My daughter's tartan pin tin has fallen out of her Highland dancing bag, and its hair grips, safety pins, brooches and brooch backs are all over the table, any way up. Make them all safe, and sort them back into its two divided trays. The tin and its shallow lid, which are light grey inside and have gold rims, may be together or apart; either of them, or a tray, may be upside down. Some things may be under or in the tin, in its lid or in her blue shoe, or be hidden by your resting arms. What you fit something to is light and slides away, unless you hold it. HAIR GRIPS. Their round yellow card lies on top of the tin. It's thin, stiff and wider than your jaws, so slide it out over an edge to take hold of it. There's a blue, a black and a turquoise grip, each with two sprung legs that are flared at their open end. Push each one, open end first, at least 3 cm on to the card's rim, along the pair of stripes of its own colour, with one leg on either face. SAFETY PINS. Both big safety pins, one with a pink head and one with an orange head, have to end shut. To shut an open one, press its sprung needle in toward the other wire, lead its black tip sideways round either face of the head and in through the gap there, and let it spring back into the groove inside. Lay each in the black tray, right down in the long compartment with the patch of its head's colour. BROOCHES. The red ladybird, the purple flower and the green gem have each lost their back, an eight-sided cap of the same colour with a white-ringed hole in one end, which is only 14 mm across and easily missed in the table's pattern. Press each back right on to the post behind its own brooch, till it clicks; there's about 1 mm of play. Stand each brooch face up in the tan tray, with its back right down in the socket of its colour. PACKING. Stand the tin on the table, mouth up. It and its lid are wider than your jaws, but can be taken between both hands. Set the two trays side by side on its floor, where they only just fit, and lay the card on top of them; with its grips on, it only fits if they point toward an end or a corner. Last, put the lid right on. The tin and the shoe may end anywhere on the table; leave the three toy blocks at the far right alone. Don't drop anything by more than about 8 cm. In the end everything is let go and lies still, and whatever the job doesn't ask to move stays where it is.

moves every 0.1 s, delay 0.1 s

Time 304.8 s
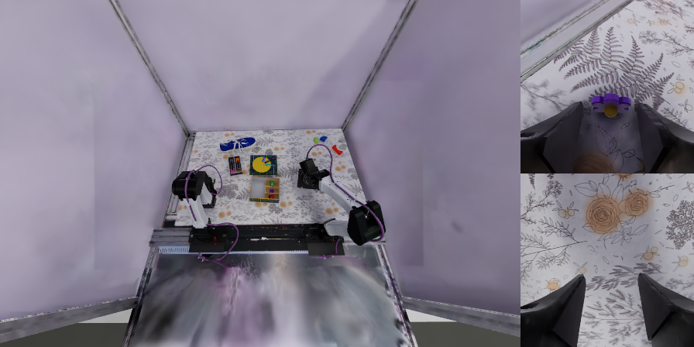C560 R561722360508587549599497490049 L399736379433521572573498568049

R539506503509496500500
R531502504508497500500
R528501506509495499500
R529503506510494499500
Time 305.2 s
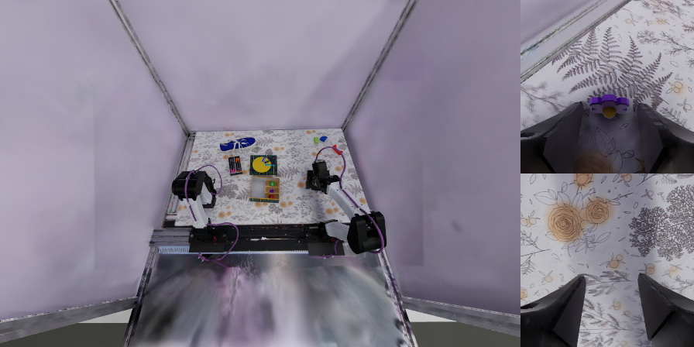C560 R574724359509584553599497489049 L400736379434521572574498567049

R538506505510495499500
R529503505509496499500
R527501507510494499500
R528503508511493499500
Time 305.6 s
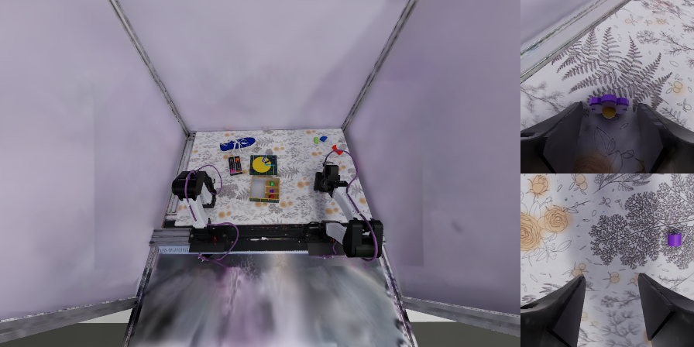C560 R585726359509582557599496488049 L400736379434521572574498567049

R535505506511494499500
R529503506510495498500
R521501509511493498500
R516501509510492498500
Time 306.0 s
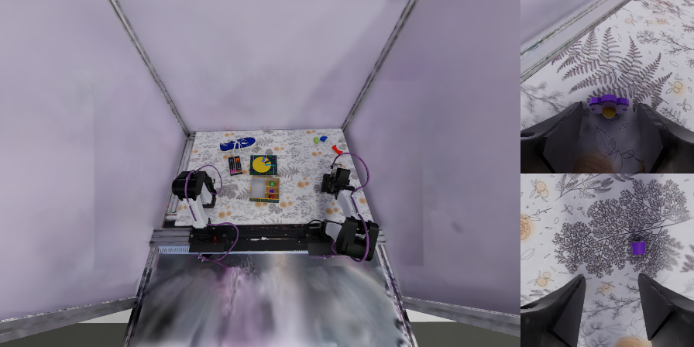C560 R596729359510579561599497487049 L400736379434521572574498567049

R516503508509493498500
R516503507508495498500
R511504507508495499500
R508503506507495499500
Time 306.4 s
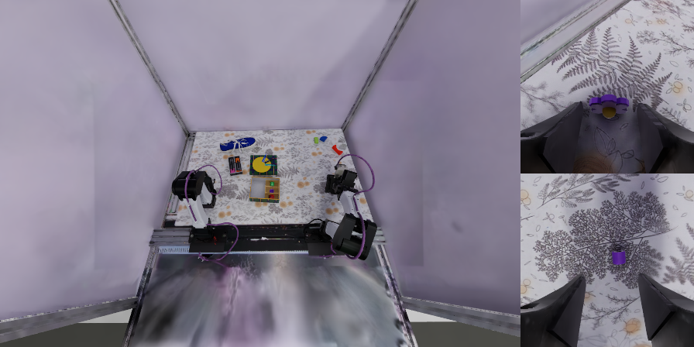C560 R601730359509576564599497489049 L400736379434521572574498567049

R507502505507496499500
R507502505506496499500
R507502505506496499500
R507503504505497499500
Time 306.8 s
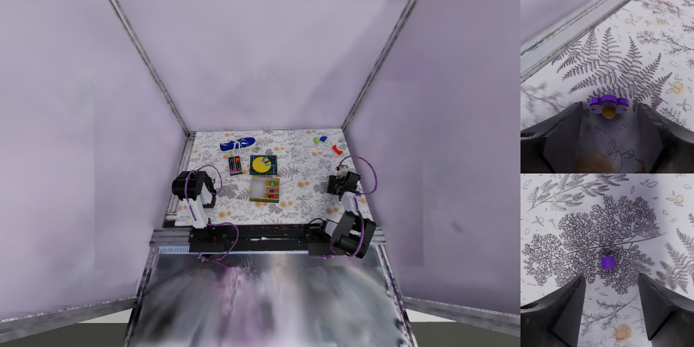C560 R604731360509574567599497490049 L400736379434521572574498567049

R504502504505497499500
R501501504504497499500
R499501504504497499500
R499501503504497500500
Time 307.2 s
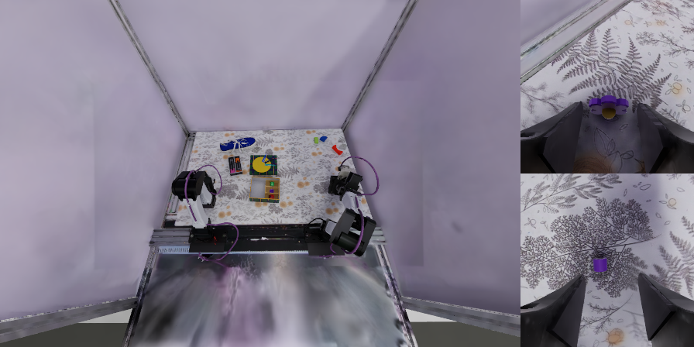C560 R605731360509573568600497491049 L400736380434521572574498567049

R499501503503498500500
R499501502503498500500
R499500502503498500500
hold
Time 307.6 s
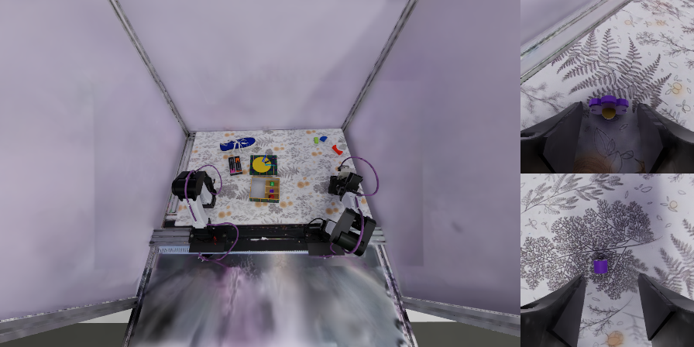C560 R605732360507572569600497492049 L400736380434521572574498567049

R500499502
R500498502
hold
hold
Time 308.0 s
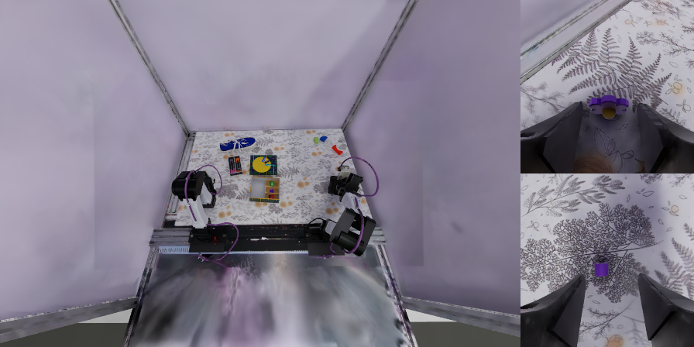C560 R605731361507571570600497493049 L400736379434521572574498567049

hold
hold
R495505501499500500478 L500500500500500500460
R492509502499499500478 L500500500500500500460
R490512503499499500484 L500500500500500500463
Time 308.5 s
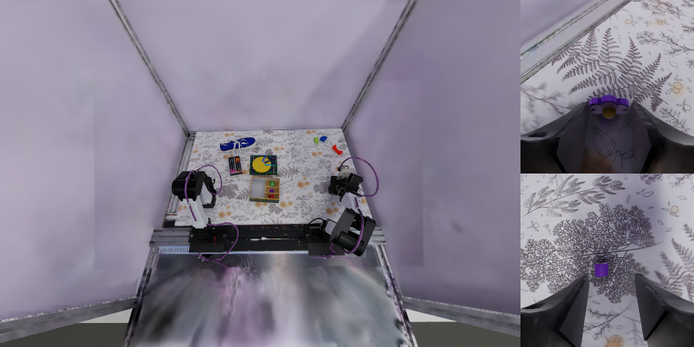C560 R604732361506571571600497494029 L400736379434521572574498567032

R493510503 L500500500500500500468
R498509502 L500500500500500500468
R501508502500503499500 L500500500500500500468
R502509502500503500500
